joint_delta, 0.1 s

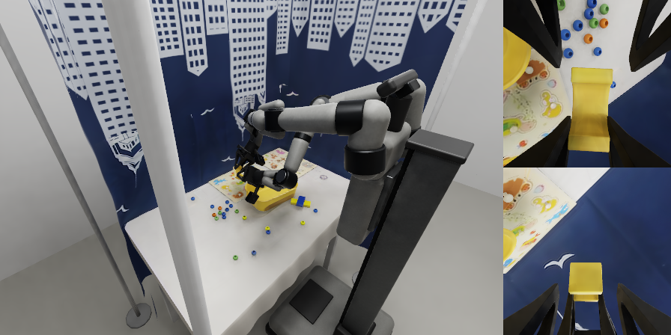R joints -78 -24 -119 -77 18 79 5, 449 137 156, 92 4 -39, 24 73 64, 50. L joints -77 4 -81 -48 -42 -62 -83, 504 111 162, 16 60 -78, 21 75 63, 30. Camera -187 735 772, 59 -60 -55, -72 -70 0

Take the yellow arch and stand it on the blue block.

R509504498514462489469501 L500500500500500500501489
